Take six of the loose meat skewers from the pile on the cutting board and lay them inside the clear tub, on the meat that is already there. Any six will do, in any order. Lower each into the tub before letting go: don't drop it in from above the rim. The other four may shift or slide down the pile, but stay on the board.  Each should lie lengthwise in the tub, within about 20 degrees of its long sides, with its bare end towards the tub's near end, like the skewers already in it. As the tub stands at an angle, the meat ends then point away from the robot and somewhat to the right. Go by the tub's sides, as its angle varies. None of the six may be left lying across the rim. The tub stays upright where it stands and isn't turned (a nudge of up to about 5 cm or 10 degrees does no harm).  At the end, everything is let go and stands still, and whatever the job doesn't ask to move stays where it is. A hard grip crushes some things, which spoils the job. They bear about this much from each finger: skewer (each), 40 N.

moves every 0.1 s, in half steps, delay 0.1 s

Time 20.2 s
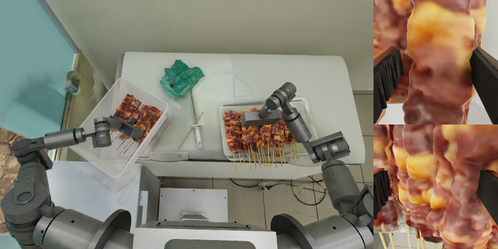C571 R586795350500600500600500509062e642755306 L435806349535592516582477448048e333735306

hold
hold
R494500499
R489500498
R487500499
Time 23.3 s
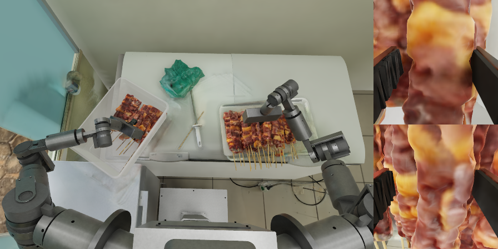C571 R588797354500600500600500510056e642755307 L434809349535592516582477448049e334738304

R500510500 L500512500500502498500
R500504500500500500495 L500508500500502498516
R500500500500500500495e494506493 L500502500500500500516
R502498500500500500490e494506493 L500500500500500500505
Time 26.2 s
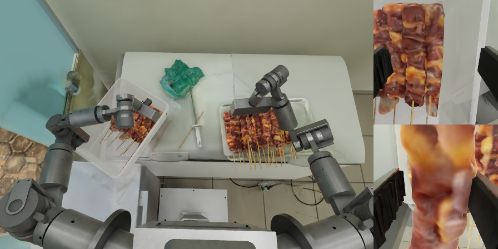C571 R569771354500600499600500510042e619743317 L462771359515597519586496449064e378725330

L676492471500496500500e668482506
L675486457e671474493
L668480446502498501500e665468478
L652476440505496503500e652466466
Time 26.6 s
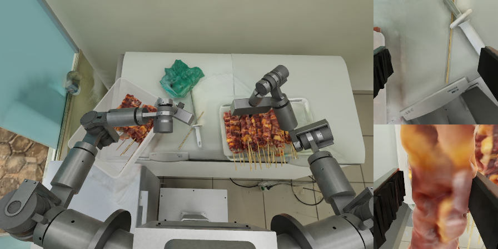C571 R569771354500600499600500510042e619743317 L499768352514597520588497452064e412720329

L628476441e628466460
L604478445504498501500e603470459
L575480454e576476466
L543488473502500501500e544486477
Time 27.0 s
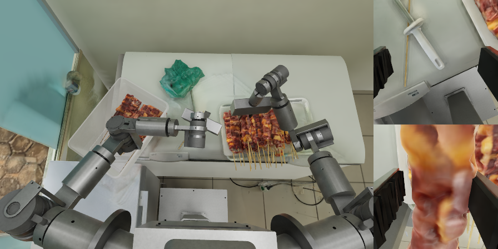C571 R569771354500600499600500510042e619743317 L522763340512597523589500454064e435714323

L514496490e515496492
L503500497
hold
hold
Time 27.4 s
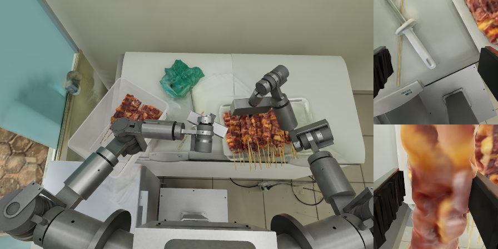C571 R569771354500600499600500510042e618743317 L524763339511596524589501454064e439713320

hold
R490500502500504500500e494498499
R466500506500514502500e476494502
R440500506499526502500e453486501
R417498505498534500500e434478501
R402498503500540500500e423472497
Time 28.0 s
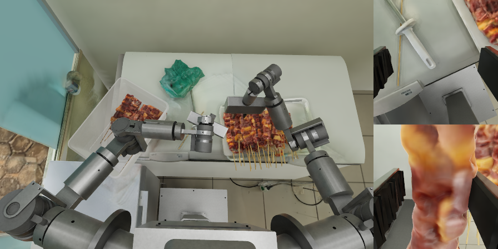C571 R557771356499600499600501491042e610740316 L524763339511596524589501454064e439713320

R399498499500542500500e421470494
R406498493500538500500e426468491
R418498491500534498500e434472489
R436500490500528498500e446476490
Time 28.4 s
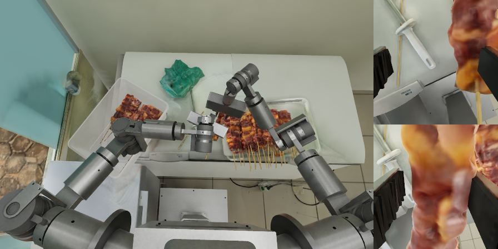C571 R537771355499600499592500461042e596734315 L524763339511596524589501454064e439713320

R461498493502516500500e470486493
R487498497e489494498
hold
hold
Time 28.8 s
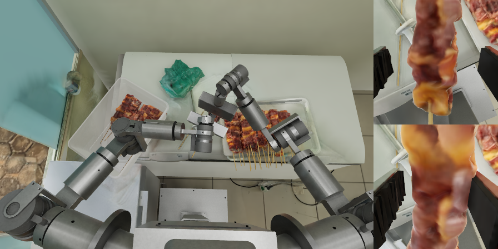C571 R532771354499600500589501455042e590732314 L524763339511596524589501454064e439713320

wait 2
R502488500 L500510500
R502476500 L500522500
R502480500 L498522500
R500490500 L498512500500500500495
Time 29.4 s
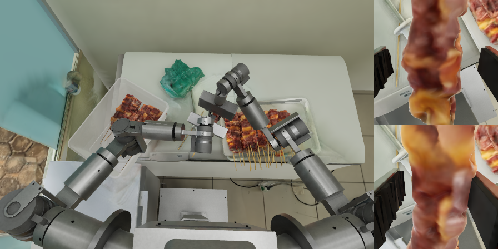C571 R532767354500600500589501455042e590731314 L524766339512596524589501454064e439714320

R500494500e483502488 L500506500500500500495
Re485504487 L500502500500500500490
L500500500500500500490e496492507
L500500500500500500490e496492507
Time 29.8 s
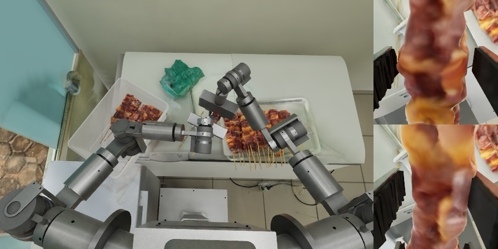C571 R532767354499600500589501454041e588731313 L524767339512596524589501454053e438715320

L499500502502500500490
L500500500500500500490
L500500500500500500490
R500488502500500500516 L500488500500500500490
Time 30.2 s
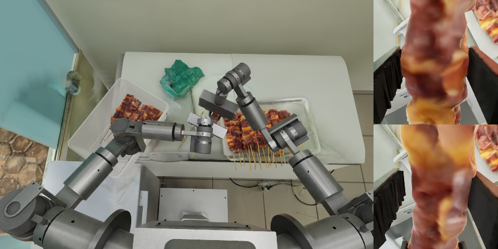C571 R532767354499600500589501455041e588730314 L524767339512596524589501454043e438714321

R500476502500500500516 L500476500500500500490
R500452502500500500505 L502466500500500500495
R501430504 L500460500500500500495
R502420508e471454507 L500458500501500498495
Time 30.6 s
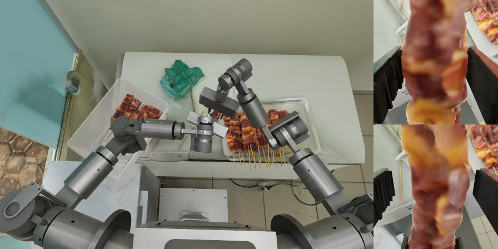C571 R533759354500600500589500455057e586726315 L524761339511596524589501454042e439711321

R502420510e442460481 L502456500501500498505e499462513
R497456507 L502476501e500468510
R493492497 L499494504
hold
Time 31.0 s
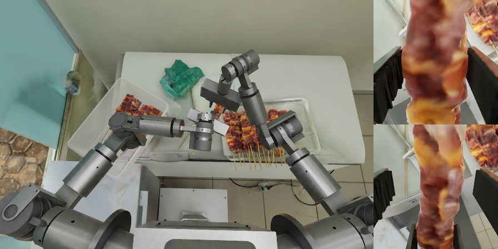C571 R533746356499600500589501454057e580720314 L524755339512596524589500454042e438706323

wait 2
L493502506e495500503
L470510521498502500500e471508515
L440518543496502501500e439518531
L411524558496502499500e409526540
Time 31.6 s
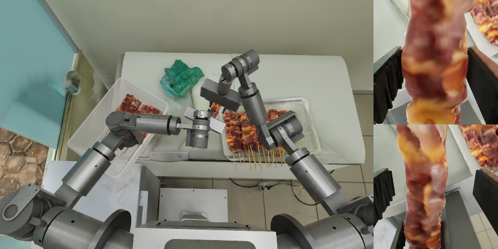C571 R533746356499600500589501455057e580720314 L517757344512597523589500453042e429708327

L384530566495504497500e379532543
L360534570e357536538
L341534566498502499500e342536527
L326532555e328534512
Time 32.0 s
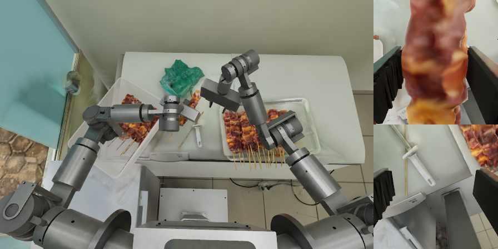C571 R533746356499600500589501455057e580720314 L488763358515597520587497451042e401714333

L313528544500502500500e318528496
L316522529502504500500e320520479
L322516513502504501500e331514464
L336512500503502503500e347506454
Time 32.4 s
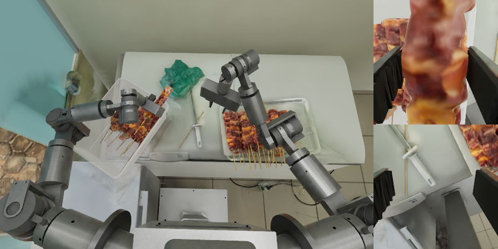C571 R533746356499600500589501455057e580720314 L454768364516597520586497448042e369719332

L356508491505502503500e367500449
L384504486e392498451
L414500485502502501500e423496461
L449500492e455498476
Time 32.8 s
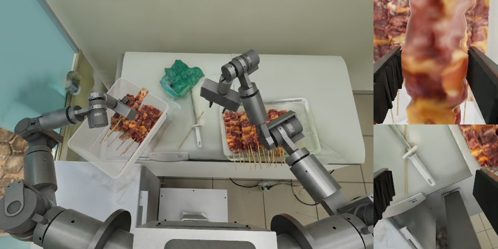C571 R533746356499600500589501455057e580720314 L423769362514596523584500446042e342720322

L481502496e486500491
hold
hold
hold
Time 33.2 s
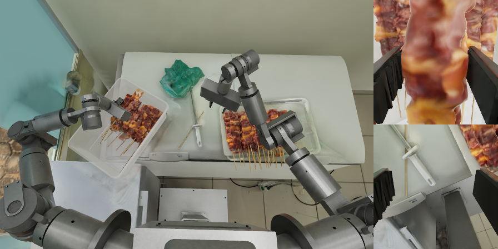C571 R533746356499600500589501455057e580720314 L421769361514596523584500446042e338721318

hold
L503522503e501510496
L509580512501498498500e497538478
L507642511503496495500e492564459
L498674499503498497500e487574444
L488662482504502501500e487566444
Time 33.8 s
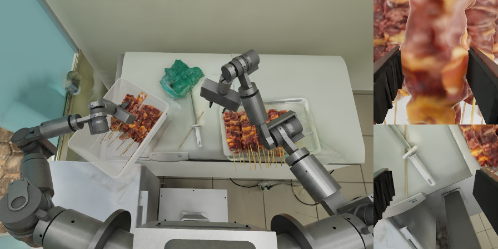C571 R533746356499600500589501455057e580720314 L423795364517595527585499448042e337729313

L489608478502504501500e490542459
L494544485e496514484
L497508497
hold
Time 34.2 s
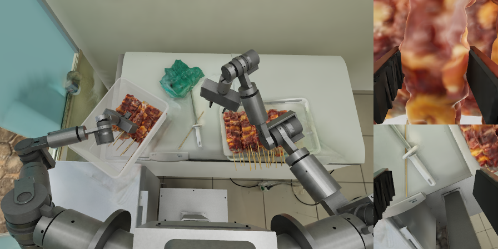C571 R533746356499600500589501455057e580720314 L421809361517595527584500446042e335736307

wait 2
R508502506e507502504
R530514522502496501500e532514513
R559528542505492505500e563532524
R589542555505490505500e594544531
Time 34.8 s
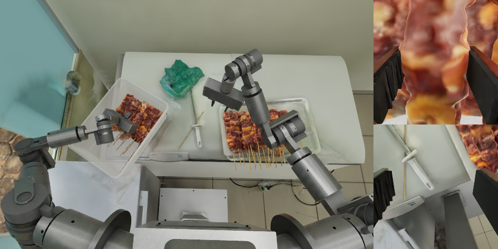C571 R539749360497600502591504458057e589724316 L421809361517595527584500446042e335736307

R614554557507486503500e618552530
R638564552509482502500e643558524
R653572538506478499500e661558511
R660578516503474497500e670554497
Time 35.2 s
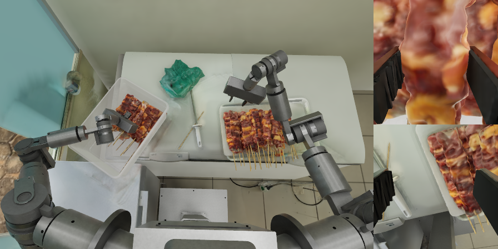C571 R563760370494600506595507470057e612733321 L421809361517595527584500446042e335736307

R665580494503472495500e676550481
R660578473500472492500e667538467
R652572454494474491500e656524457
R631562445492476492500e637514453
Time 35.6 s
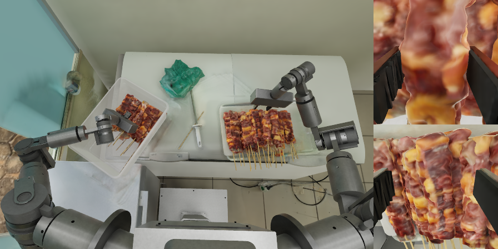C571 R600779365497600505600504496057e651743315 L421809361517595527584500446042e335736307

R608550444492478494500e613506455
R581536450493484496500e583502462
R548520470495492497500e548500476
R518508490e517500492
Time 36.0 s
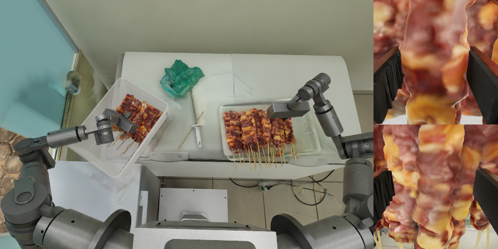C571 R617787356500600500600500508057e670744308 L421809361517595527584500446042e335736307

R503502497
hold
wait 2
R502512500 L500502500
R502524500 L500504500
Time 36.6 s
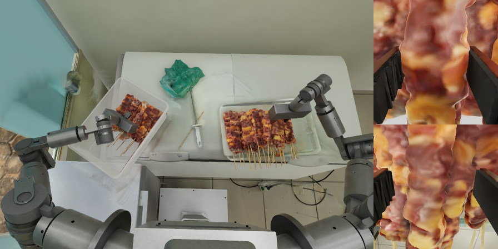C571 R617788355500600500600500508057e671745306 L421809361517595527584500446042e335736307

R504526499 L500504498
R502526500 L501504498
R500528500e489520486 L502506500
R500516498e485520489 L500504500
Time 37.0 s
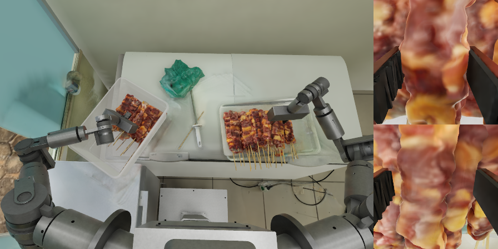C571 R618794356500600500600500508057e672747305 L421810361517595527584500446042e336737306

R497504497 L500504500e504514491
L500506500e505518488
R513500501 L501506498
R525500502 L500504500
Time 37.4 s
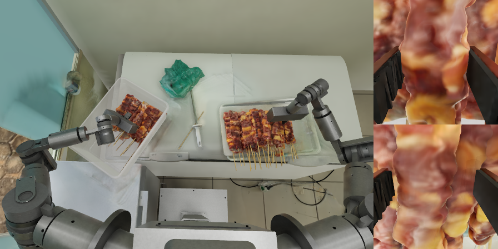C571 R619794355500600500600500508057e671748303 L421811361517595527585500447042e336739305

R525500502 L500504500
R513500501 L501504498
R502502500e491510496 L501506498
R500512500e488514493 L500506500
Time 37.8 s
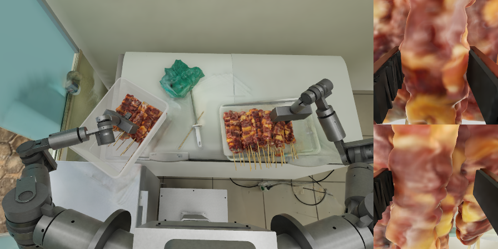C571 R622794356500600500600500508057e673748302 L421811361517595527584500446042e336739305

R498522499 L500506500
R500518498 L500506500e504514491
R500512500 L500506500e506516490
R500504500500500500495 L501504498500502500516
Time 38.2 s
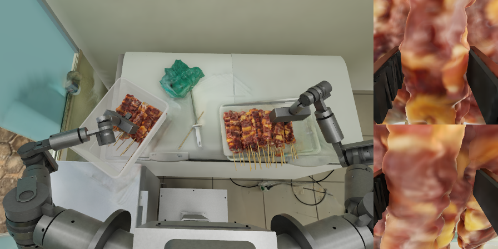C571 R622798356500600500600500508057e672750301 L421813361517595527585500447042e337741304

R500498498500500500495 L502502500500502500516
R500498500500500500490 L500500500
R500500500500500500490
R500500500500500500490
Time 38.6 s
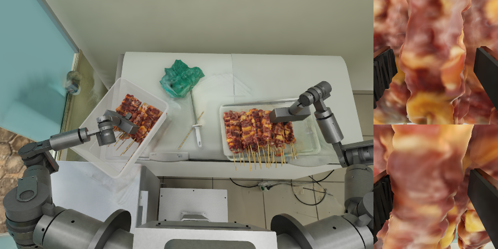C571 R622798356500600500600500508046e672750300 L421813361517595527584500446058e337741304

R500500500500500500490
R500500500500500500490
R500500500500500500490
R500478500500500500495 L506464507
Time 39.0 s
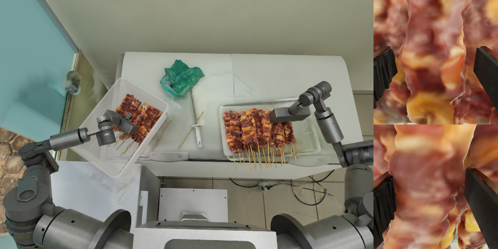C571 R622798356500600500600500508043e672750301 L421813361517595527584500446058e337740305

R500456500500500500495 L509428512499500502500
R488446503500500500495 L513408513499500502500
R478444501500500500505 L512396509498500500500
R461444501 L514392507498500500500
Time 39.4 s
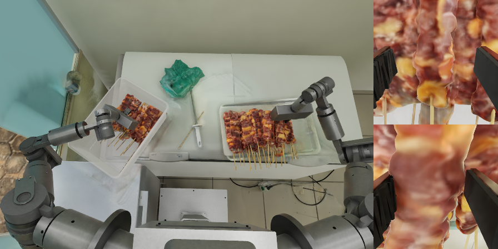C571 R620787355500600499600500509043e668747305 L423794363515596525584501446058e340736311

R447444502e440494533 L514392509498500500500e533478537
R439444502e428494533 L512392507498498500507e538478538
R430444500 L518392506498500500507
R459468501 L510440506
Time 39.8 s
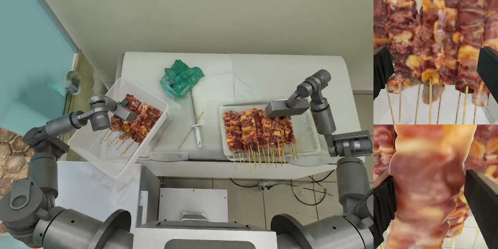C571 R607775355500600499600500508043e658745311 L425771363513597523584501446065e346731318

R490492500 L505484505
hold
hold
L510502500e507502503
L541506501498498499500e532502515
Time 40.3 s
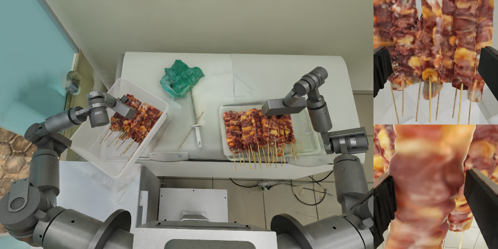C571 R606774355500600500600500509043e655744314 L427769364514596523584501446065e351729322

L581510502495498497500e566504528
L617512499493498496500e597502535
L646512492493496496500e624498537
L664508482494496499500e646490534
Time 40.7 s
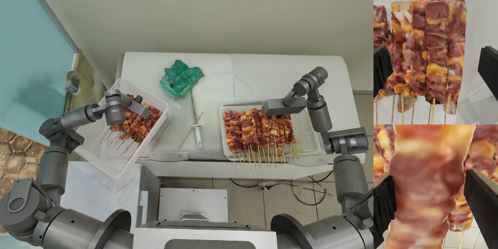C571 R606774355500600500600500509043e655744314 L451772364516597519586496449065e370728327

L678502469e662482526
L687494456498498500500e669474512
L683488447500496502500e670466497
L669482440505498503500e660462483
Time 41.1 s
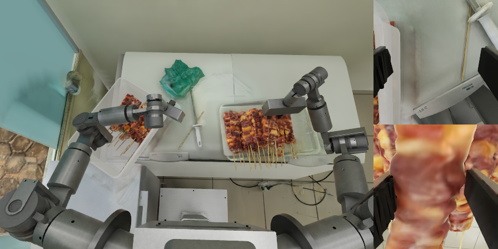C571 R606774355500600500600500509044e655744314 L490772355514597517587496452065e403723330

L653480435507498503500e647460471
L629478439506498501500e625462464
L606478444506498501500e604466463
L576480455506498501500e575472468
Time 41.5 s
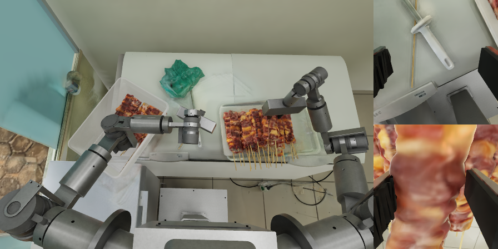C571 R606774355500600500600500509044e655744314 L519767342512597522589499454065e430716324

L543488473e542482480
L514496490e515494492
hold
hold
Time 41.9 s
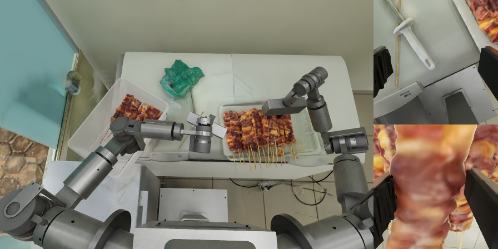C571 R606774355500600500600500509044e654744314 L524766339512596524589500454065e438713321

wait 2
R486500503500504500500e490500502
R453504511499510502500e463498511
R412506519497518505500e430496518
R377506521497526505500e400492521
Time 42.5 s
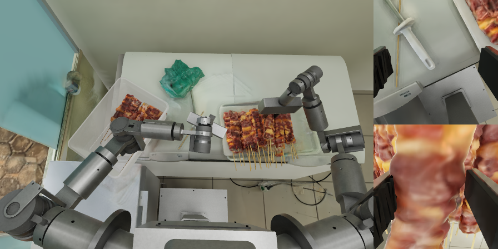C571 R596774358498600499600502500044e645743316 L524766339512596524589500454065e438713321

R352506516497532505500e379488518
R335506508499532502500e365480513
R328504495498532499500e357474505
R332500484500530498500e359468496
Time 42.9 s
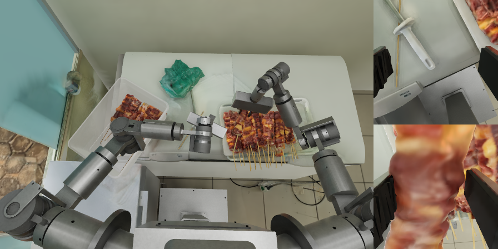C571 R561776360497600498596503473044e619740318 L524766339512596524589500454065e438713321

R348498474501526496500e374468487
R374498470501522496500e393468484
R408498474501516498500e424476483
R447498484501510498500e454486488
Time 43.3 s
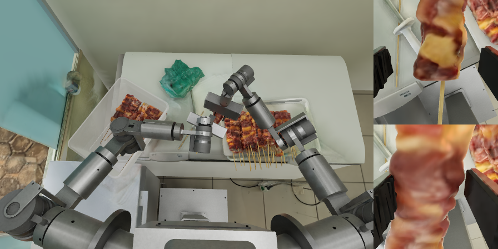C571 R535776355499600499590501456044e598734316 L524766339512596524589500454065e438713321

R482498492e483494496
hold
hold
hold
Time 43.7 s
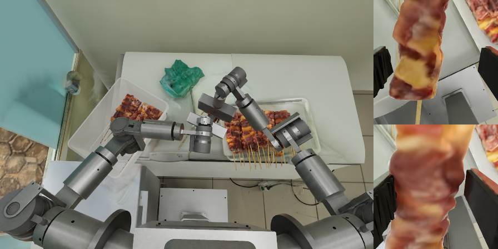C571 R532776354499600500589500455044e593733315 L524766339512596524589500454065e437714321

hold
R502488500 L500512500
R506478499 L500524500
R506474499 L500528500
R505474497 L500526500
R504482499e485504489 L500516500
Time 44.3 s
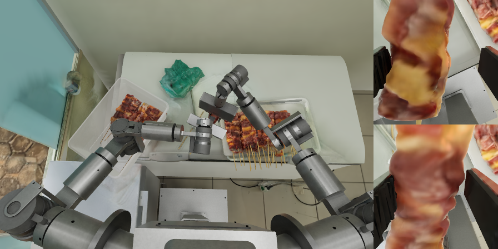C571 R533771353500600500589500455044e593732315 L524771339512596524589500454065e437716321

R500492502e482508484 L498508500500500502495
R497496497 L498504500500500502495e497490507
L500502500500500500490e497490507
L501498504502500500490
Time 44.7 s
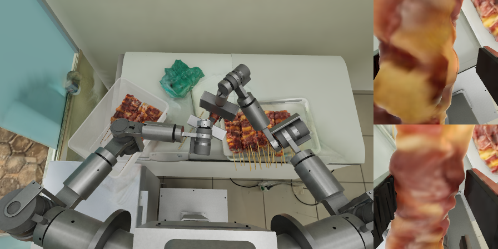C571 R534769354500600500589500454044e591732314 L524772339512596524589501454056e437716321

L500500500500500500490
L500500500500500500490
L500500500500500500490
L500500500500500500490
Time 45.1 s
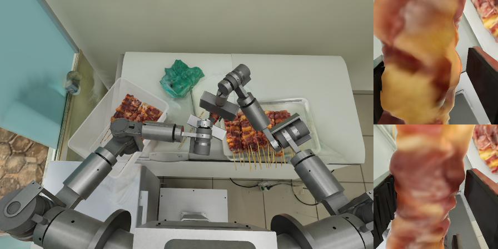C571 R534769354500600500589500454044e591732314 L524772339512596524589501454046e437715321

R500488500500500500518 L500488500500500500490
R500476500500500500518 L500476500500500500490
R500452502500500500505 L500466500500500500490
R501428504e475464506 L500460500500500500495
